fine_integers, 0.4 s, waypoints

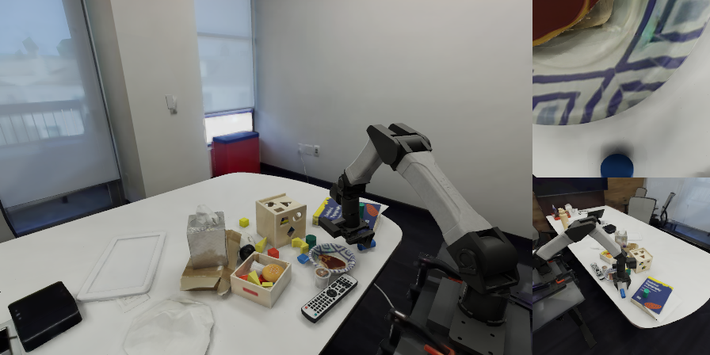R 333 -315 36, -7 -13 -99, 88 -47 -1, 62. Camera 42 539 602, 61 -71 -36, -76 -65 -2
33292,-31481,3579,26316,15710,-1970,6202

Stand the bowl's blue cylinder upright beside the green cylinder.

32755,-31635,1739,26507,15718,-1897,6210
